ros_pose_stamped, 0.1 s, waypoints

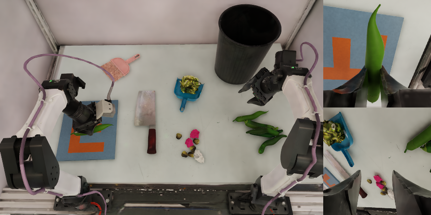R 364 -287 154, 44 22 -87, -60 -65 -47, 46. L 227 285 123, -1 -40 -92, -98 -19 10, 14. Camera -174 6 968, 51 3 -86, 2 -100 -2
right_pose: {position: {x: 0.3636, y: -0.2874, z: 0.1542}, orientation: {x: -0.894, y: 0.369, z: -0.166, w: 0.193}}
right_gripper: {position: 0.0455}
left_pose: {position: {x: 0.2274, y: 0.2847, z: 0.1225}, orientation: {x: 0.762, y: -0.615, z: 0.123, w: 0.163}}
left_gripper: {position: 0.0139}

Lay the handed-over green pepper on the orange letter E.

right_pose: {position: {x: 0.3552, y: -0.3140, z: 0.1319}, orientation: {x: -0.887, y: 0.427, z: -0.132, w: 0.118}}
right_gripper: {position: 0.0457}
left_pose: {position: {x: 0.2062, y: 0.3083, z: 0.0977}, orientation: {x: 0.749, y: -0.644, z: 0.077, w: 0.135}}
left_gripper: {position: 0.0000}
